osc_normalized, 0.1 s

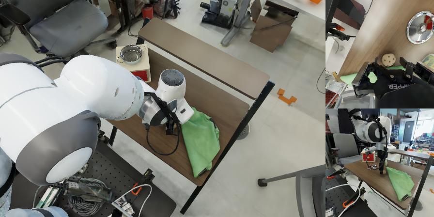R 573 -43 33, 0 1 -100, 77 64 1, 80. Camera 265 -275 915, 35 30 -89, 65 -76 0

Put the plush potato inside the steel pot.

[0.000, 0.000, 0.000, 0.000, 0.000, 0.000, -0.81]
